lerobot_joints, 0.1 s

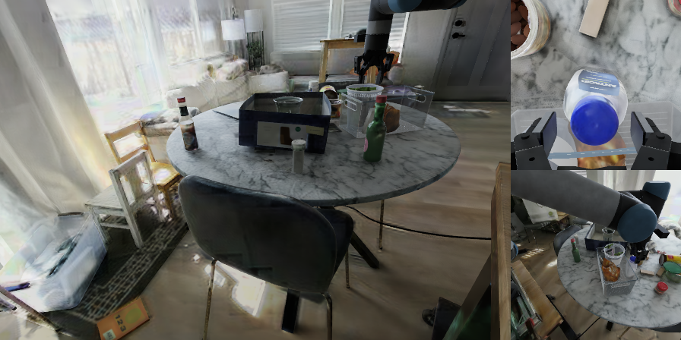R joints -228 -58 79 -112 -90 -4, 564 -424 148, 1 0 -100, -70 -72 0, 58. Camera 277 586 334, 58 -66 -49, -77 -63 -7
{"j1.pos": -227.9, "j2.pos": -57.6, "j3.pos": 79.5, "j4.pos": -111.9, "j5.pos": -89.7, "j6.pos": -3.9, "grip.pos": 68}

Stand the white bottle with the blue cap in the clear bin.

{"j1.pos": -228.0, "j2.pos": -57.4, "j3.pos": 79.7, "j4.pos": -112.3, "j5.pos": -89.7, "j6.pos": -3.9, "grip.pos": 68}
